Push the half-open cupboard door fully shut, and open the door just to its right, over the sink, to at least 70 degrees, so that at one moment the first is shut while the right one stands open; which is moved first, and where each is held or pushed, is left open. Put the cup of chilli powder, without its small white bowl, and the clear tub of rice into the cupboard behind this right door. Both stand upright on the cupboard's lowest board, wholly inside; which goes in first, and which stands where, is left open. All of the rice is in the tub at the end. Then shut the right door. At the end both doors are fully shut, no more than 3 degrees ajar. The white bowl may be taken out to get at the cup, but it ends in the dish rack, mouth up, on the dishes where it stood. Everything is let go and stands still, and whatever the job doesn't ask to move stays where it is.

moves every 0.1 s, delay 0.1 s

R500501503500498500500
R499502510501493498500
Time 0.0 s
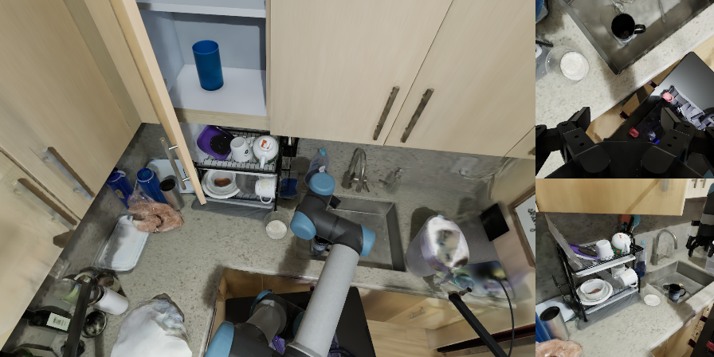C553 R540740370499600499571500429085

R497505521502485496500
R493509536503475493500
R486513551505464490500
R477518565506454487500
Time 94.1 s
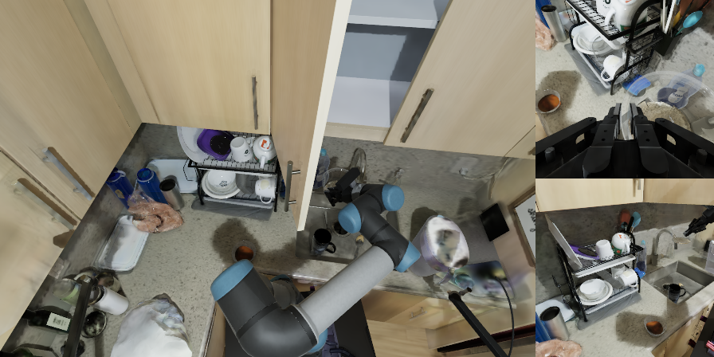C553 R559718400458571556573490567011

R507394470501520500490
R496385462501522500490
R484385458501523501490
R472384454502524501490
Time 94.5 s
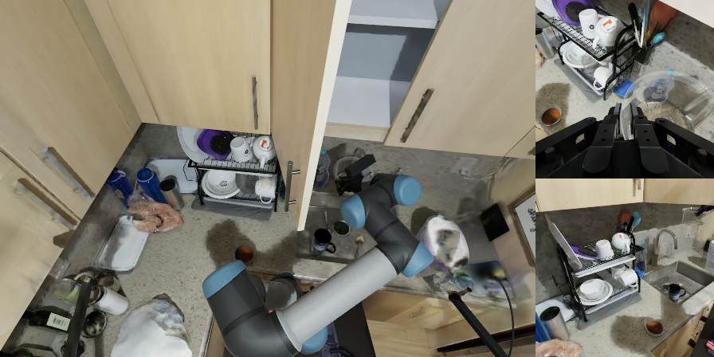C553 R562691393469571563584490553011

R474410463502519501490
R467419465502518501490
R465432469502516500490
R465442473501514500490
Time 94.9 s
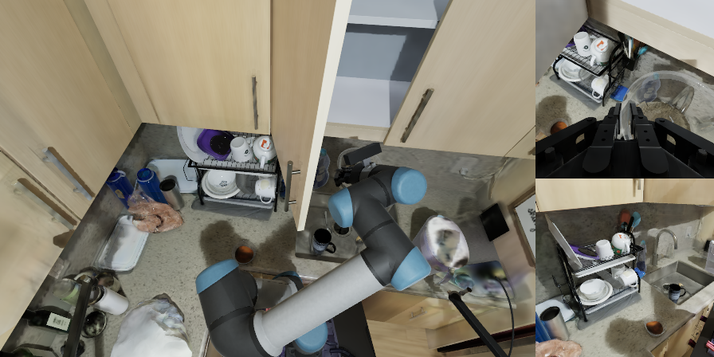C553 R556667383480570569592490538011

R470456478501512500490
R479471485501508500490
R486483491500505500490
R492491495
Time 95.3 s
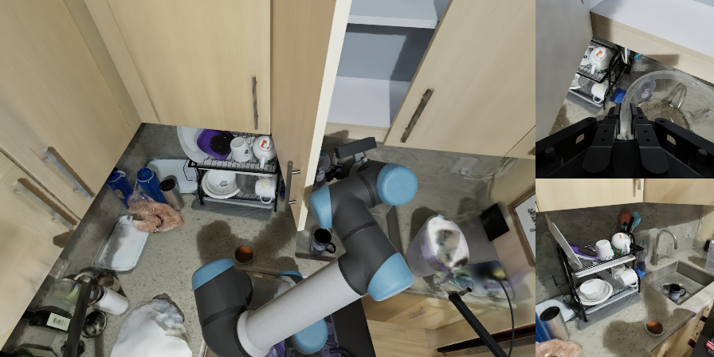C553 R549655378487569571595489528011

R496496497
R498498498
R498499499
hold
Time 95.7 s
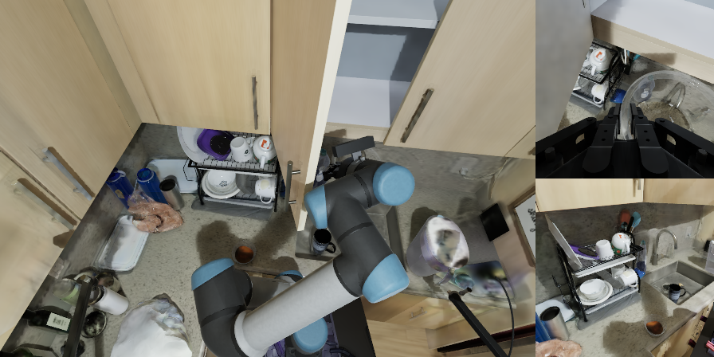C553 R548654377488569571596489527011

hold
hold
hold
hold
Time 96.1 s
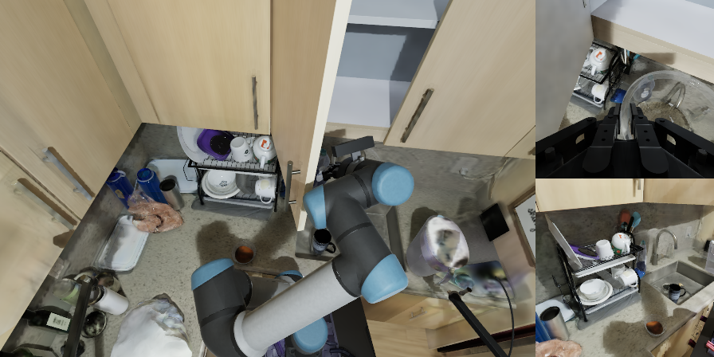C553 R548654377488569571596490527011

hold
R505497504
R516488514499499500490
R532477533497497500490
R548467561496497500490
R557463596496496499490
R546471586497497499490
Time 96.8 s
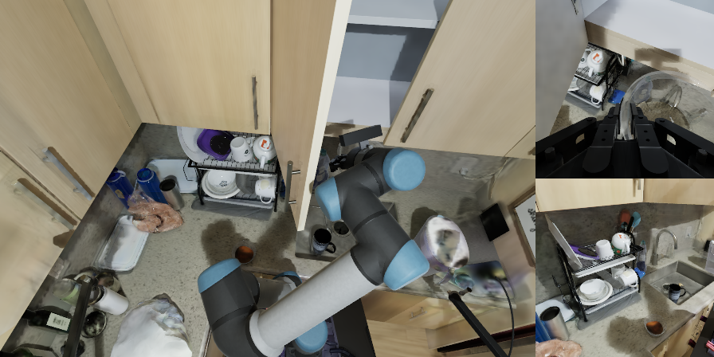C553 R554649383487571569595490528011

R540475614499497499490
R526483636501498500490
R516489613
R503495626503499501490
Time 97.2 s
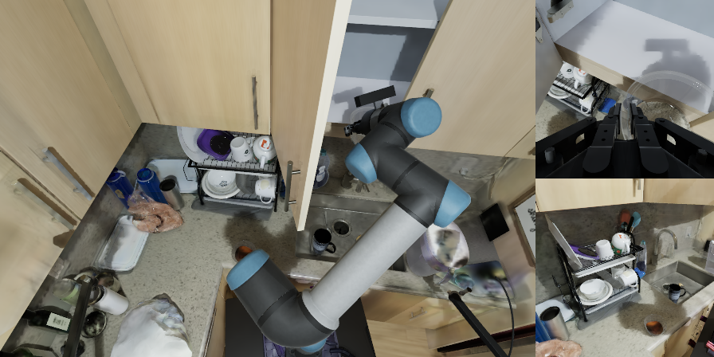C553 R564642409486572568594490531011

R490500621504499501490
R486503605504499501490
R487504577503500501490
R490504548
